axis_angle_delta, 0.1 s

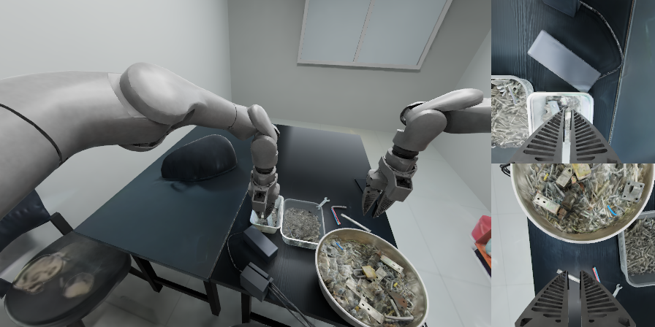R 499 -401 137, 0 0 -100, 35 94 1, 21. L 539 -42 70, 8 -4 -100, 23 97 -2, 10. Base. Camera 52 23 669, 81 0 -59, 0 -100 0

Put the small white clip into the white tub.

right gripper: 2.2
left position: 0.1 0.1 -1.0; gripper: 0.0
